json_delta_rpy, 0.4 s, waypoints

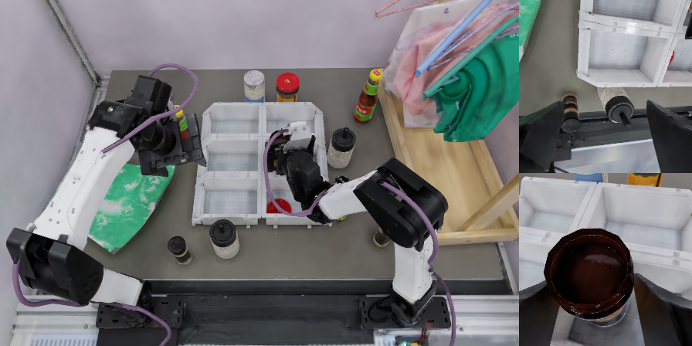R 407 -30 95, 94 25 -21, 24 -97 -9, 73. L 277 194 226, 36 -18 -92, 13 -96 24, 86. Camera -166 7 969, 49 2 -87, 0 -100 -2

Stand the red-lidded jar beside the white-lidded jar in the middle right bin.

{"right": {"position": {"x": -49.9, "y": -20.2, "z": 30.0}, "rotation": {"roll": 1.2, "pitch": -0.9, "yaw": 0.2}, "grip": 1.00}, "left": {"position": {"x": -0.1, "y": -0.6, "z": 0.3}, "rotation": {"roll": 0.2, "pitch": -0.2, "yaw": 0.0}, "grip": 1.00}}
